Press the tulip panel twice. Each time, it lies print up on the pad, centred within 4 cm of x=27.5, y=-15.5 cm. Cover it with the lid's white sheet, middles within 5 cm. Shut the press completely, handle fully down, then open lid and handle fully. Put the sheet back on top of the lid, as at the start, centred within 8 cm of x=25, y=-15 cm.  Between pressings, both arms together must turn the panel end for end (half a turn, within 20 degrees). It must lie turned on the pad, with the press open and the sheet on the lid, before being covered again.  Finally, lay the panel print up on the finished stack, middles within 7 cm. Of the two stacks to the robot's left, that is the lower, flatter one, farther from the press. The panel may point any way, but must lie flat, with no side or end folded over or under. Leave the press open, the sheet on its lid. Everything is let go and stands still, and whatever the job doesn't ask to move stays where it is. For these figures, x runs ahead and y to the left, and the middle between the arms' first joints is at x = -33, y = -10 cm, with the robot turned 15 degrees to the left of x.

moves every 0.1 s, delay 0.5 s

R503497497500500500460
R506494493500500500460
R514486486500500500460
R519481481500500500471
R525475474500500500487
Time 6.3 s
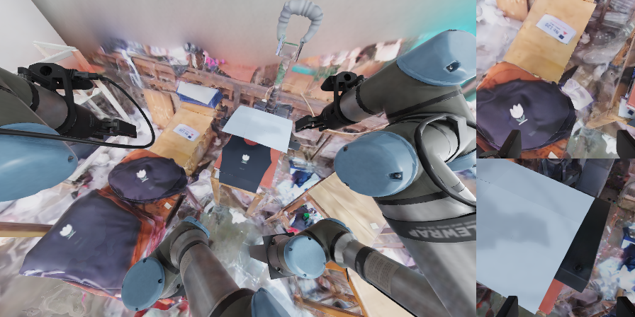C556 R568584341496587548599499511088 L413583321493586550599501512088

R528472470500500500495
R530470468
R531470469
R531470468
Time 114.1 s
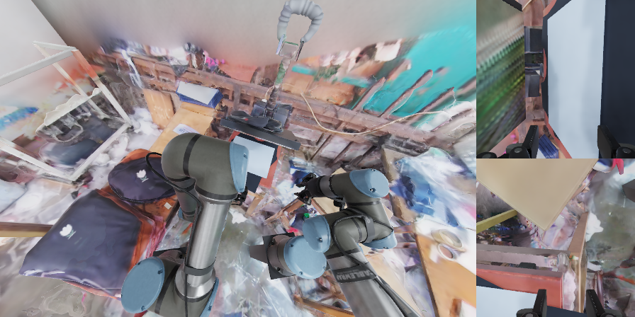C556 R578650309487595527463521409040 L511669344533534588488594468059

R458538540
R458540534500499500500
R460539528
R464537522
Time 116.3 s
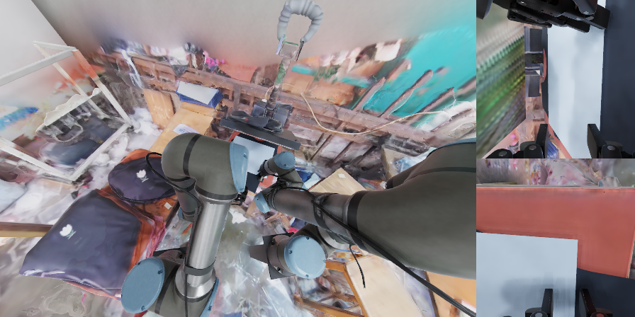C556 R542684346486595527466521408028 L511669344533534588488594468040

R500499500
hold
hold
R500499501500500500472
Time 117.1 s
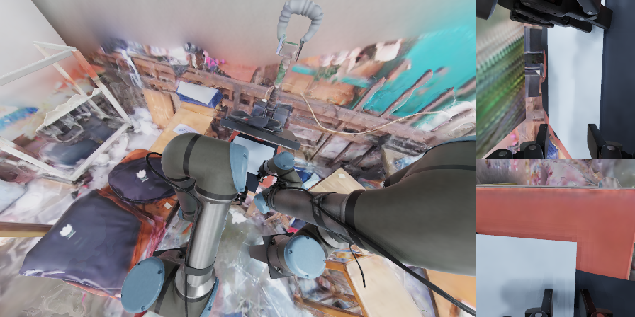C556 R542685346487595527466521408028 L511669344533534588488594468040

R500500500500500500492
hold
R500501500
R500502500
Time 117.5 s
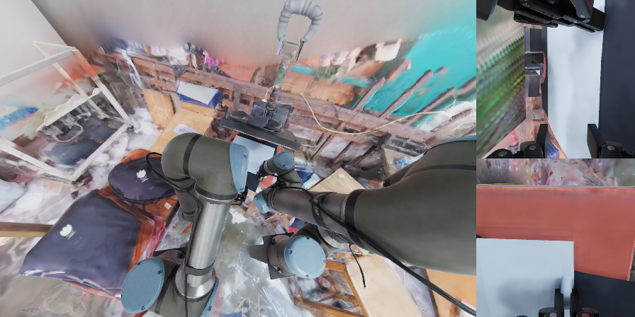C556 R542685346487595527466521408009 L511669344533534588488594468040

R500502500
R500500500
hold
hold
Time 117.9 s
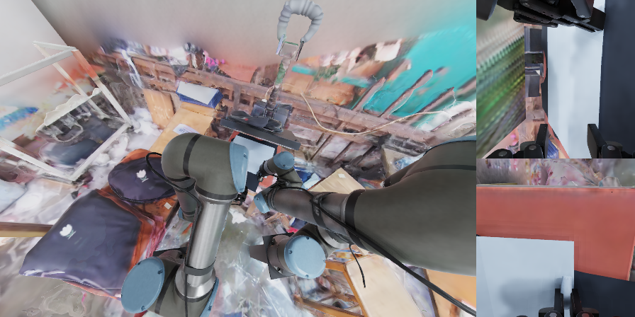C556 R542685346487595527466521408009 L511669344533534588488594468040

hold
hold
hold
hold
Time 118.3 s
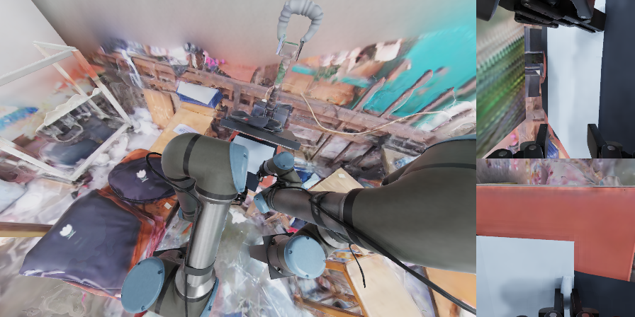C556 R542685346487595527466521408009 L511669344533534588488594468040

hold
R500496500
R499492500
R499482499
R499475499
R499470499
R498470499
R498477499
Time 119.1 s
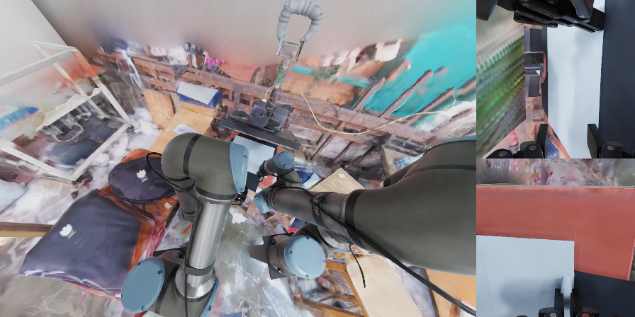C556 R542684346487595527466521408009 L511669344533534588488594468040

R499483499
R500493499
R499497500
hold
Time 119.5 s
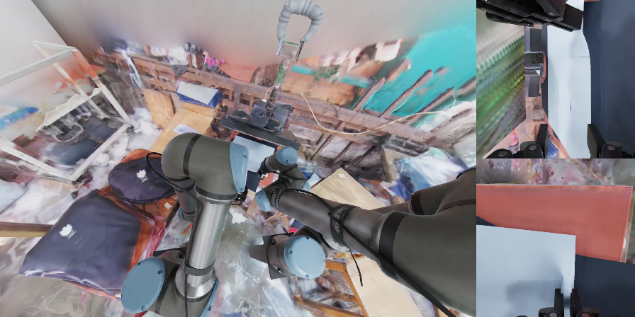C556 R542675346487595527466521408009 L511669344533534588488594468040

hold
hold
L504505510
L512516533
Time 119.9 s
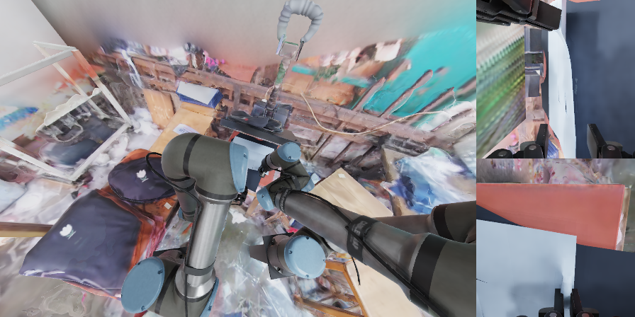C556 R541670345487595527466521408009 L511669344533534588488594468040

L520525553
L518523549
L510512526
L502504507
hold
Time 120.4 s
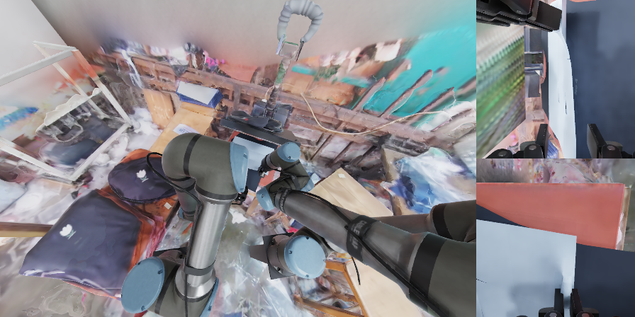C556 R541670345487595527466521408009 L512670347533534588488594468040

hold
hold
L500500500500500500460
L500500500500500500460
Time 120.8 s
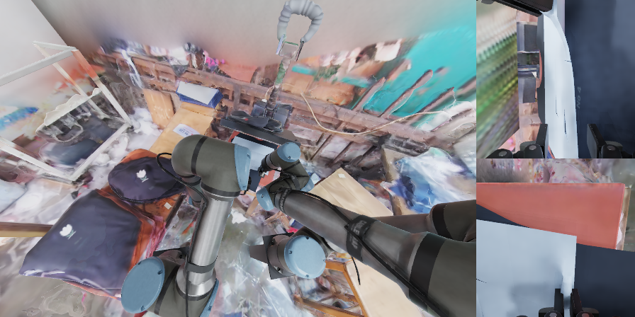C556 R541670345487595527466521408009 L517677361533534588488594468040

L500499500500500500460
L500499500500500500475
L500499500500500500490
L500499500500500500491
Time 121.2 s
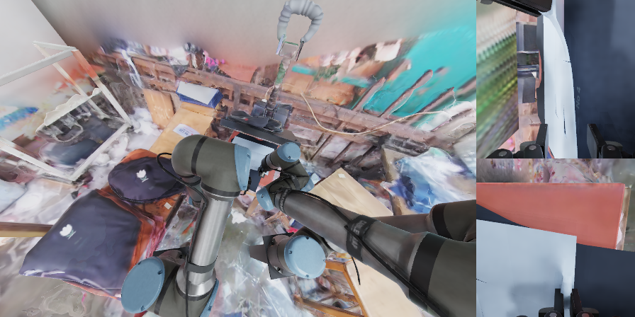C556 R541670345487595527466521408009 L517677361533534588488594468040

L500500500500500500491
hold
hold
R500500500500500500532
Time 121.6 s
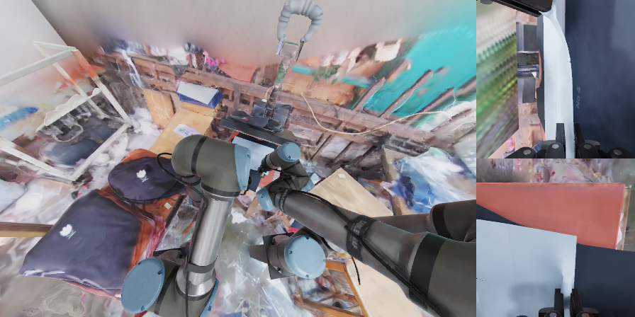C556 R541670345487595527466521408009 L517677361533534588488594468010

R500500500500500500531
R500500500500500500531
R500500500500500500519
R500500500500500500506
hold
R500500501
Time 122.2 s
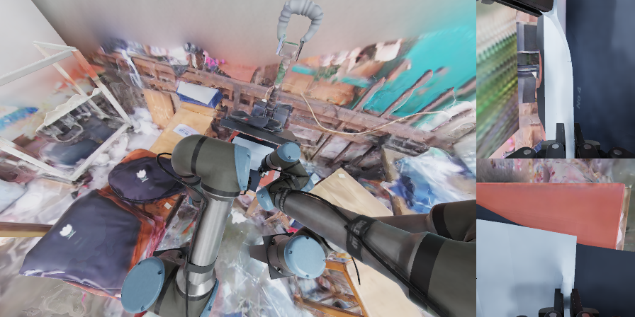C556 R541670345487595527466521408021 L517677361533534588488594468010

hold
R500497500
R500495499
R505485494
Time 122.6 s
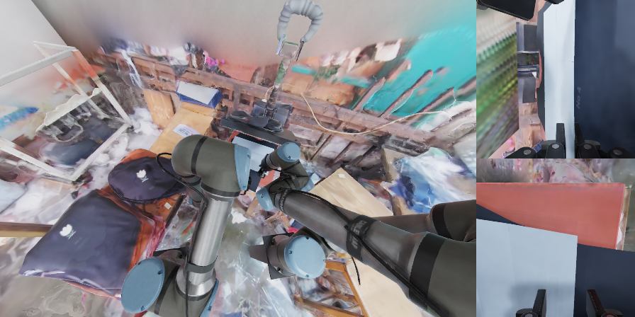C556 R541670345487595527466521408040 L517677361533534588488594468009

R509478489
R520469479
R526466473
R534465467
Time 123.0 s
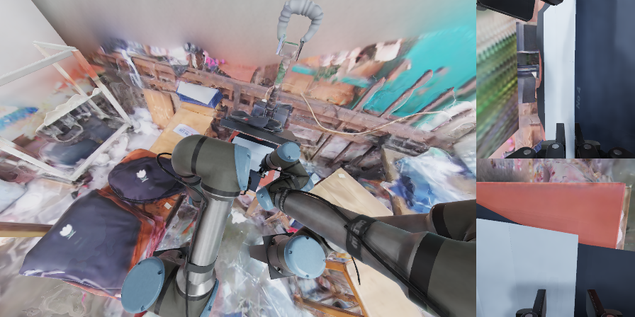C556 R541670345487595527466521408040 L517677361533534588488594468010

R538467464
R541468462
R541469461
R539468462
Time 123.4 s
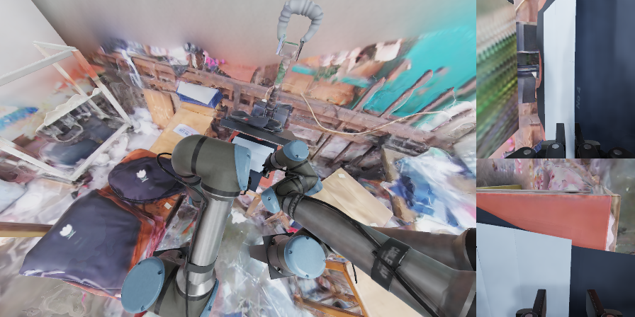C556 R547659339487595527466521408040 L517677361533534588488594468010

R539468462
R536471466
R532474470
R519484482
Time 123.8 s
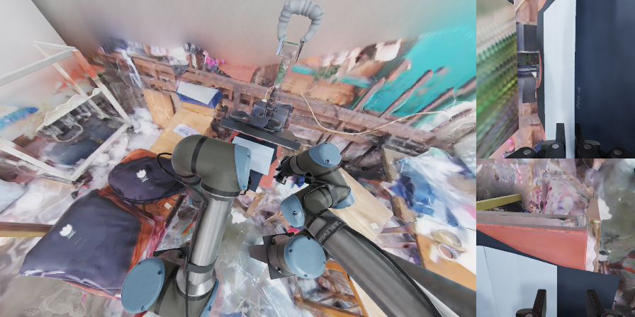C556 R559649327487595527466521408040 L517677361533534588488594468010

R509492491
R502499498
R502498498
R502498498
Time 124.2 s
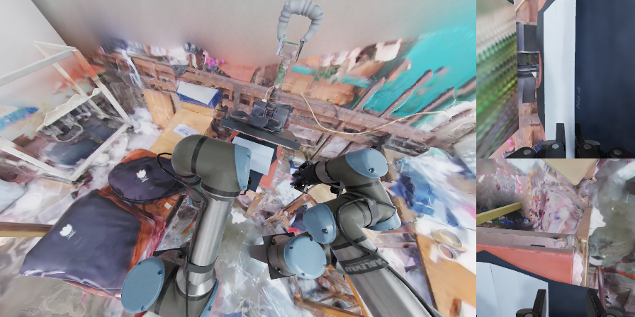C556 R573638314487595527466521408040 L517677361533534588488594468010

R502498498
R502499498
R502498498
R502498498
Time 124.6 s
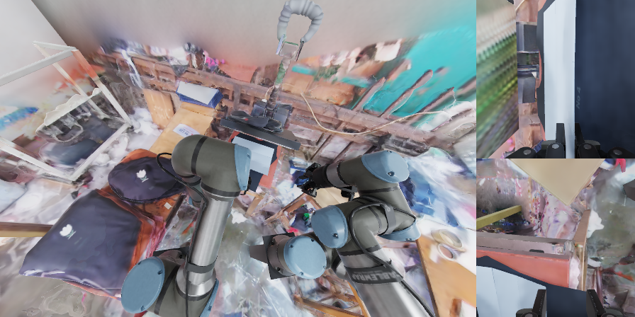C556 R577635311487595527466521408040 L517677361533534588488594468010

R502498498
R501499498
R501498498
R501498499
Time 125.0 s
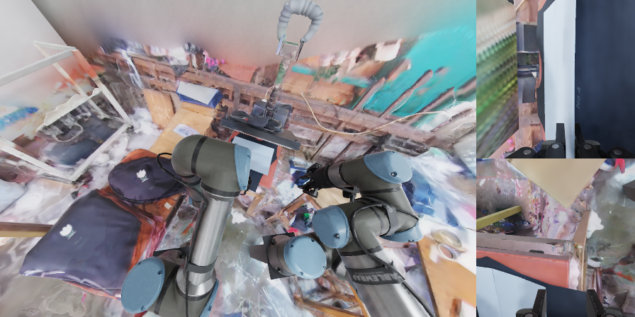C556 R578634310487595527466521408040 L517677361533534588488594468010

hold
hold
hold
hold
